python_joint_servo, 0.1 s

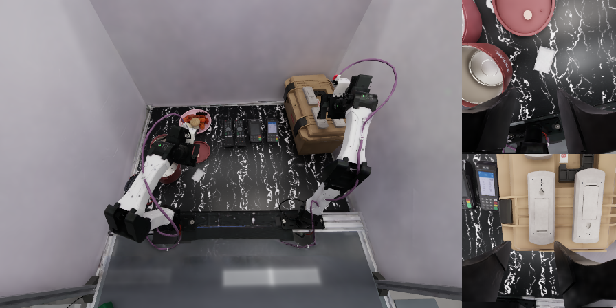R joints -18 101 119 -70 -15 -15, 398 -398 297, 64 4 -76, 5 -100 -1, 61. L joints -19 68 67 -60 -2 -2, 239 228 181, 48 -12 -87, -26 -96 -1, 60. Camera -179 32 952, 50 0 -86, -1 -100 0
right.servo_j([-0.319, 1.766, 2.083, -1.221, -0.260, -0.260])
right.gripper.move(0.061)
left.servo_j([-0.333, 1.188, 1.172, -1.047, -0.041, -0.041])
left.gripper.move(0.060)

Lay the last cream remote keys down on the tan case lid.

right.servo_j([-0.317, 1.759, 2.080, -1.186, -0.268, -0.263])
